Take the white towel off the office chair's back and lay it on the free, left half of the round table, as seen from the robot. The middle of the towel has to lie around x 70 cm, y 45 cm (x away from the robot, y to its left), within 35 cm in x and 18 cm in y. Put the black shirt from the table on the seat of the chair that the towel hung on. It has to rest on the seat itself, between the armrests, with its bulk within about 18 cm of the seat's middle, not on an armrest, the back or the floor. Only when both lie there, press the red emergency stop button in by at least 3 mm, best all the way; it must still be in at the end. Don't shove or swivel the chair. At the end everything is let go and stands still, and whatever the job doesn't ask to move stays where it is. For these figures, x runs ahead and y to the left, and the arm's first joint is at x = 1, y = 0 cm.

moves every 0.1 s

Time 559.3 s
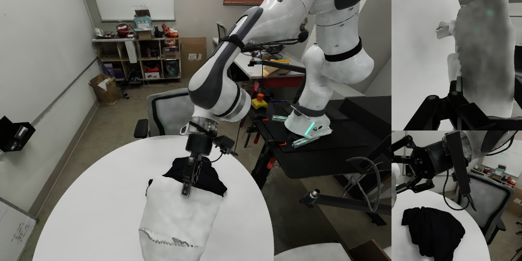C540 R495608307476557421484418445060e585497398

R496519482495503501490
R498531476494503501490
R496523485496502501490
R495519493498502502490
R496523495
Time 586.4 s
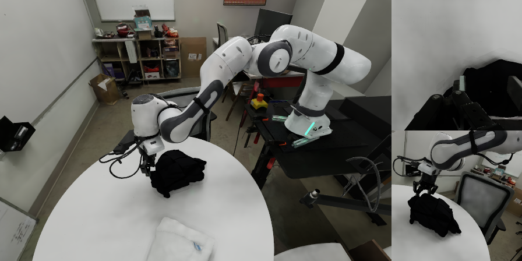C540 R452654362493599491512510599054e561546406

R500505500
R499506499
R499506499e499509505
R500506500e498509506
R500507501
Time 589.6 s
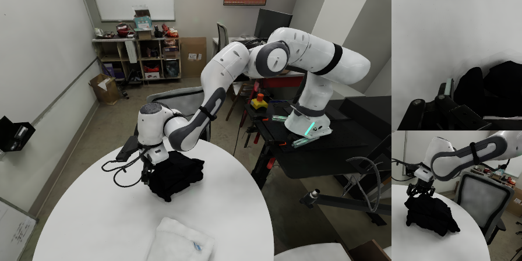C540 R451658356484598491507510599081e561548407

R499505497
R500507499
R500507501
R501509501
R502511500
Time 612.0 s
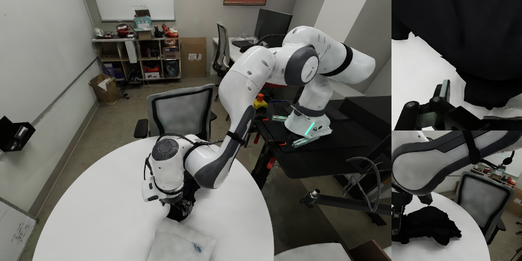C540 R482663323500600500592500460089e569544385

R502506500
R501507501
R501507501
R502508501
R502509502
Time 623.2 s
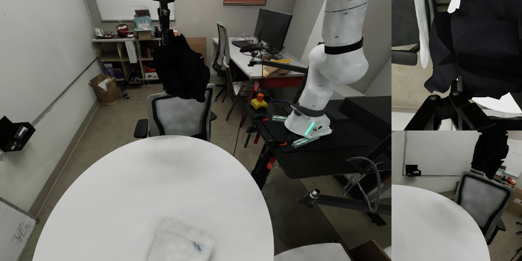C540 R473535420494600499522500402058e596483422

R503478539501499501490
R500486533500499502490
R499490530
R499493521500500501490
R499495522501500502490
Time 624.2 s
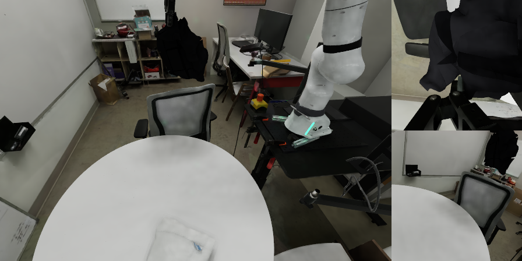C540 R473526450486599501524504403058e599483429

R496497539501500504490
R497499524
R497499520500499502490
R496498527501499503490
R497497540500500504490
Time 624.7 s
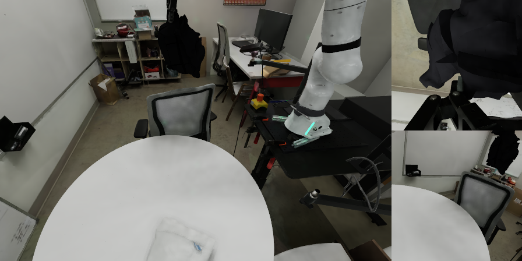C540 R473525467481598501524506403058e599483433

R497498524
R496499521500499502490
R495500527501498502490
R496500539501499503490
R496501525
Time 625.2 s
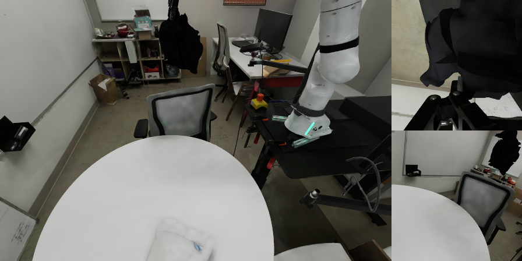C540 R472524482477597502526508404058e597485438

R496504519500497503490
R497508525499496503490
R498513538499496504490
R497510525499497502490
R496512516499496502490
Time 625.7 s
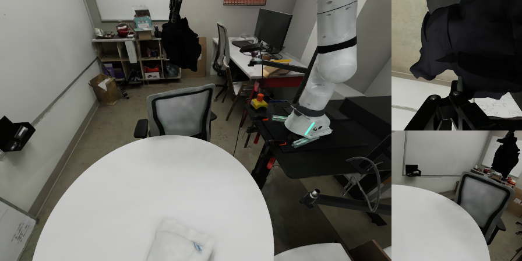C540 R471529495472596499532508406058e596488443

R498516519499494502490
R499524531498493503490
R497517521499495502490
R496515514499495502490
R497518515498493502490
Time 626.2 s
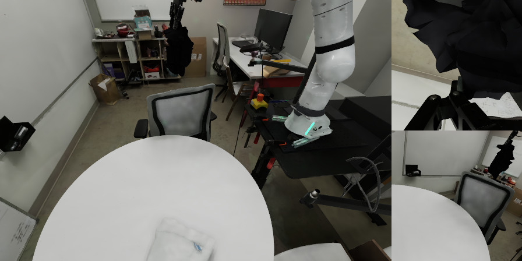C540 R471538505470595493542507410058e594491448

R500529526497492502490
R498521520498495502490
R496517511499496503490
R497519511499494503490
R500531521497493503490
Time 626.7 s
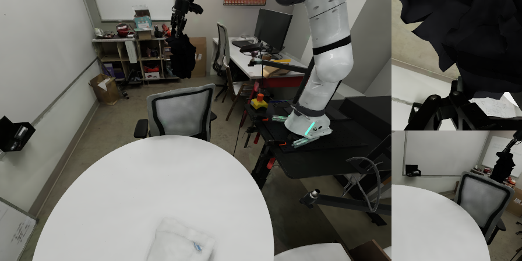C540 R472551514468594486552506415058e592495455

R498523517498496503490
R497520510498497504490
R498523505497496505490
R500535512496496506490
R499525512498498504490
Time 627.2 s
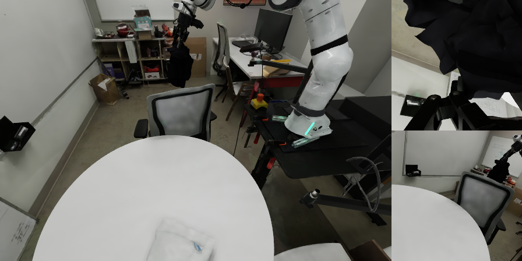C540 R472565521462590479558505418058e592500461

R497521503498499505490
R497524499497499507490
R500537504495500508490
R500527505497500505490e499504504
R497520501497500506490e498504502
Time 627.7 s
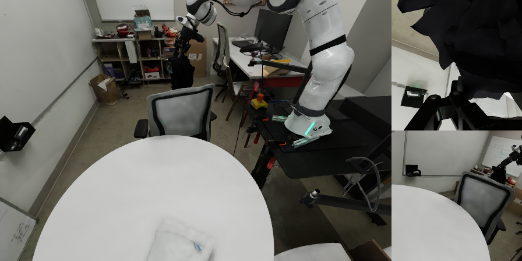C540 R471579522453584473558507419058e593502464

R496524498497500507490
R501538501496500508490
R500527503497500506490
R497520501497500506490
R497523499496500508490
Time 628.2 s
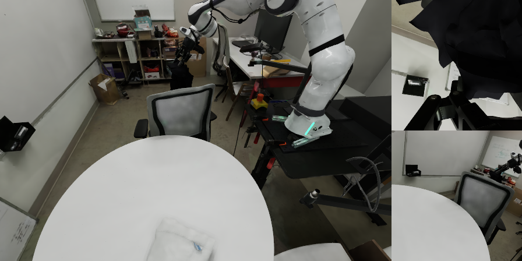C540 R471592521444577468558508419058e593505467

R499538501495501509490
R500528503497501506490
R497520501498500506490
R495521499497500507490
R499537501495500508490
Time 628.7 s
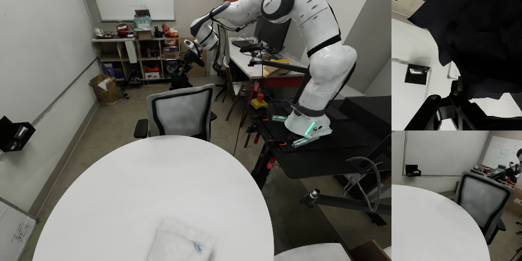C540 R471608521435567464556510418058e593512473

R499528503497500506490
R496519502498500506490
R496522500497501506490
R499537500496501506490
R500528504498500505490
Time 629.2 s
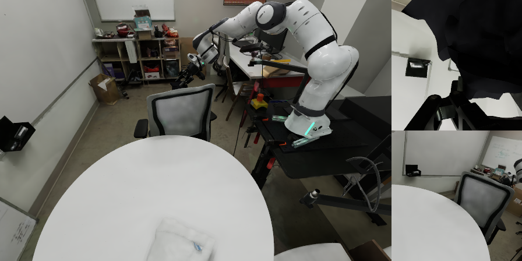C540 R471625522429559461555511417057e593524480

R497519502499500504490
R496521500498500503490
R499537499497500503490
R499527502498501503490
R498519502
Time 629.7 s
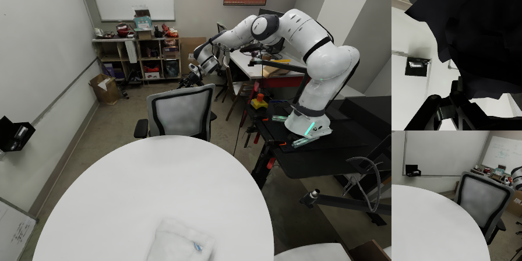C540 R471638521427554459554511417057e592536484

R498522501
R499537500500500501490
R499528501
R498521503
R498522501
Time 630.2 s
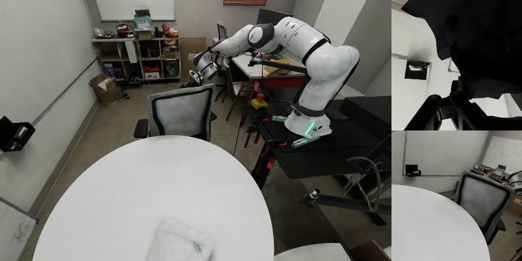C540 R471651521426554459554512417057e590546484

R501535499
R501538501
R499530504
R498517502
R500518501
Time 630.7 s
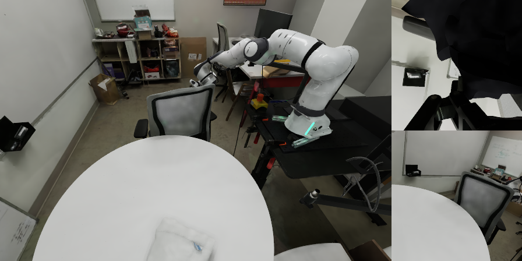C540 R472667521426554459554512417057e589561483

R500516502
R501519502
R500516501
R500512501
R500509502
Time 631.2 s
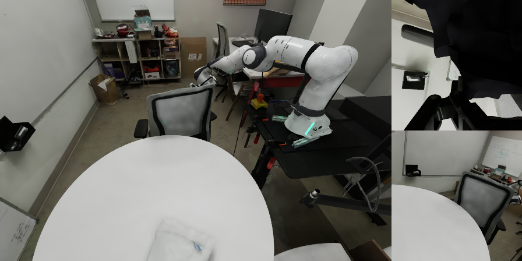C540 R472674521426554459554512417057e589569481

R501509501
R501508501
R500508501
R500508501
R501509501
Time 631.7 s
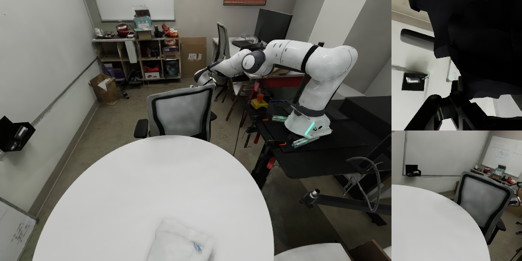C540 R472678521426553459554512417057e589574479

R501506501
R500502501
hold
hold
hold
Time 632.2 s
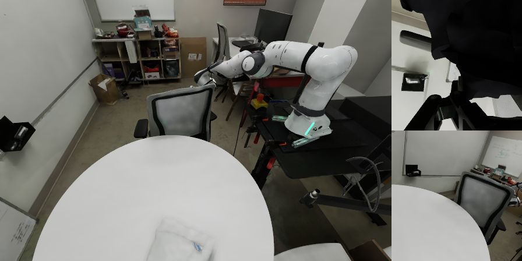C540 R472679521426553459555512417057e589576478

hold
hold
hold
hold
hold
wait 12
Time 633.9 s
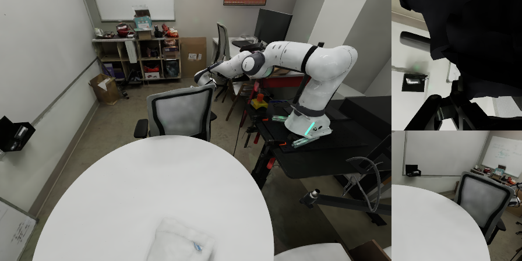C540 R472679521426554459554512417057e589576478

hold
hold
hold
R500500500500500500460
R501500500500500500460
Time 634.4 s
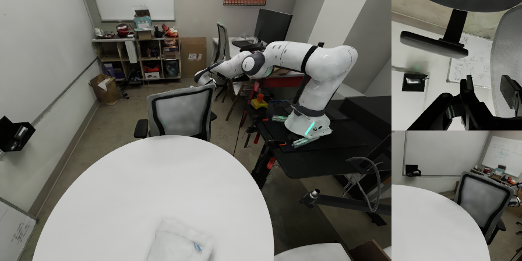C540 R472679521426553459554512417034e589576478

R501500500500500500462
R501500500500500500472
R500500500500500500481
R500499500500500500491
hold
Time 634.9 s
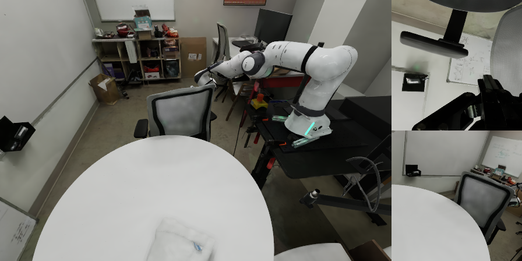C540 R472679521426553459554512417000e589576478

hold
hold
hold
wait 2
R502489501
R505478503
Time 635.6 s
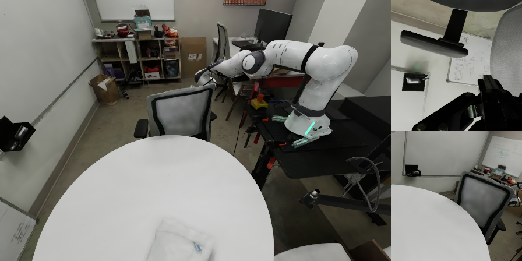C540 R473677522426554459554512417000e589571480

R510460505499501499500
R514452506499502497500
R518449505499505493500
R519449506499508490500
R520456506498510487500
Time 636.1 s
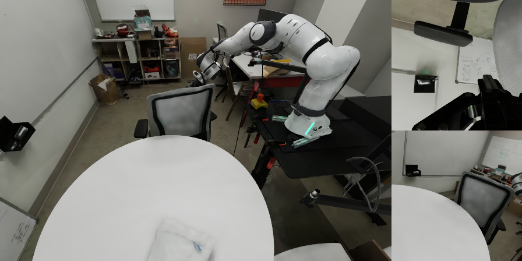C540 R480651527429561465547504412000e593539485

R520463506498512485500
R519469506498512484500
R517468505498512484500
R519466506498511485500
R521466506498511484500
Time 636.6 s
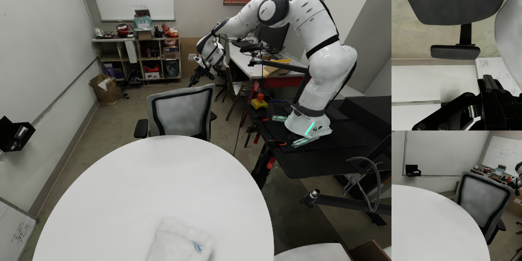C540 R490632531441578477525491404000e593514475

R527463500499511483500
R529459495500510483500
R535458489502507485500
R537459487502505486500
R539461484502505486500
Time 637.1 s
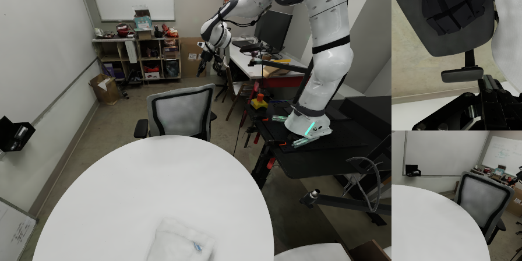C540 R507610527461591486507488401000e599493458

R538461482503504487500
R538462480503504487500
R539464480503504487500
R534473481502503489500
R528482480502503491500
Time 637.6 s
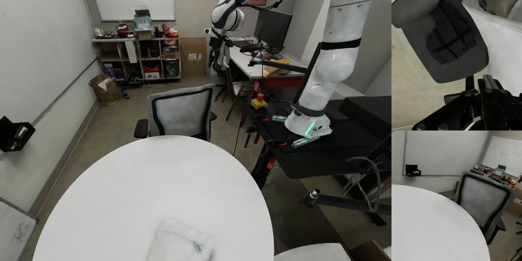C540 R525592517481598492499492400000e612479444

R527490481502503491500
R517492487501502494500
R517495485500503495500
R522500481500504494500
R526501473501503493500
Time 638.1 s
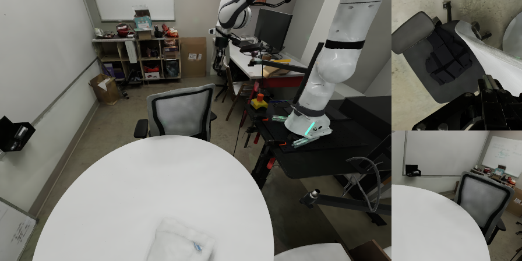C540 R537591507492599494493493400000e620474438

R516497482501502496500
R516501485500503495500
R520506481499504494500
R524506473500503494500
R516501482501502497500
